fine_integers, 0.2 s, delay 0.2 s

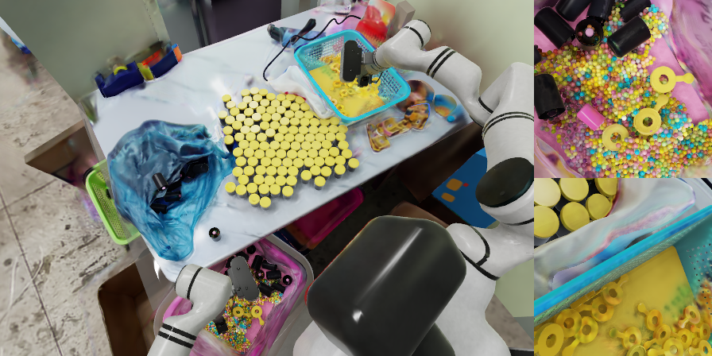R 435 -598 156, 42 -38 -82, 58 -58 57, 5. L 229 170 -13, -7 11 -99, -94 31 11, 14. Camera 127 98 838, 32 -31 -89, -70 -72 0
43546,-59807,15630,23740,9973,3382,544,22933,17050,-1337,-18281,25385,2130,1409

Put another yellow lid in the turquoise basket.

43893,-63008,13199,23079,10055,3404,0,22927,17121,-1371,-18282,25362,2142,1443
